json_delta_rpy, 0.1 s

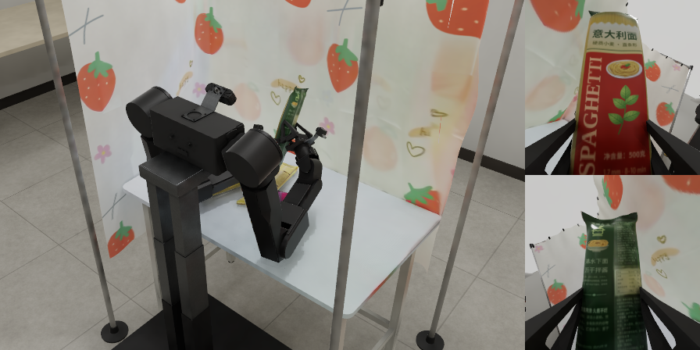R 426 -2 297, 31 78 55, 87 -1 -49, 74. L 394 -3 239, 32 -76 57, -86 1 51, 74. Camera -909 -1002 1225, 63 53 -56, 64 -76 0

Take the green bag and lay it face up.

{"right": {"position": {"x": -0.7, "y": -0.6, "z": 1.1}, "rotation": {"roll": 0.1, "pitch": -0.2, "yaw": -0.1}, "grip": 1.00}, "left": {"position": {"x": -1.0, "y": 1.3, "z": -2.3}, "rotation": {"roll": 0.8, "pitch": -0.3, "yaw": -0.2}, "grip": 0.33}}
